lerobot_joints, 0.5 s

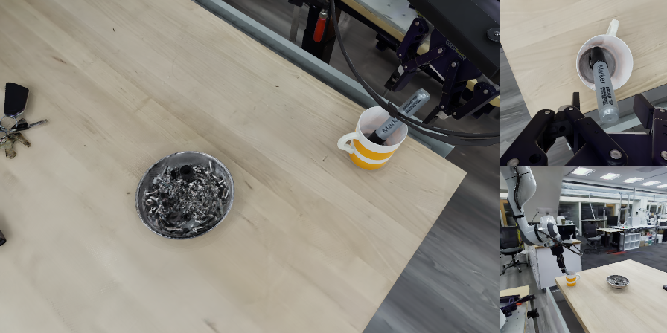R joints 35 3 0 -153 -36 161 -99, 367 249 112, 24 -8 -97, -24 -97 2, 64. Camera 759 337 548, -30 -35 -89, -75 66 -1
{"j1.pos": 35.1, "j2.pos": 2.6, "j3.pos": -0.3, "j4.pos": -153.2, "j5.pos": -35.5, "j6.pos": 161.0, "j7.pos": -98.7, "grip.pos": 73}

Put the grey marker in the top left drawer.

{"j1.pos": 35.4, "j2.pos": 3.1, "j3.pos": -0.9, "j4.pos": -153.3, "j5.pos": -37.3, "j6.pos": 162.3, "j7.pos": -97.1, "grip.pos": 74}
